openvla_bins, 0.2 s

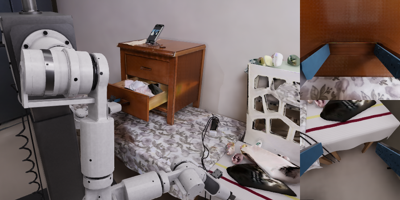R 285 354 898, 62 48 63, 54 32 -78, 94. L -171 11 1446, 62 -18 76, 78 25 -58, 79. Base. Head 23 46. Camera 778, 0 -92 -40

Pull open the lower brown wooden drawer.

128 128 128 128 128 128 255 125 129 125 127 128 128 254 128 128 128 128 128
